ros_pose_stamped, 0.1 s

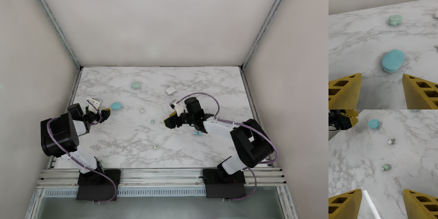R 280 -33 101, 30 77 -57, 74 -56 -37, 57. L 371 328 66, 80 -41 -44, -45 -89 2, 56. Camera -167 -6 951, 51 -1 -86, -1 -100 1
right_pose: {position: {x: 0.2803, y: -0.0329, z: 0.1014}, orientation: {x: -0.826, y: -0.321, z: -0.312, w: 0.344}}
right_gripper: {position: 0.0572}
left_pose: {position: {x: 0.3712, y: 0.3278, z: 0.0664}, orientation: {x: 0.826, y: -0.193, z: 0.514, w: 0.130}}
left_gripper: {position: 0.0557}

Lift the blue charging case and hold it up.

right_pose: {position: {x: 0.2698, y: -0.0051, z: 0.1120}, orientation: {x: -0.803, y: -0.354, z: -0.274, w: 0.394}}
right_gripper: {position: 0.0566}
left_pose: {position: {x: 0.3725, y: 0.3211, z: 0.0630}, orientation: {x: 0.809, y: -0.239, z: 0.513, w: 0.161}}
left_gripper: {position: 0.0555}
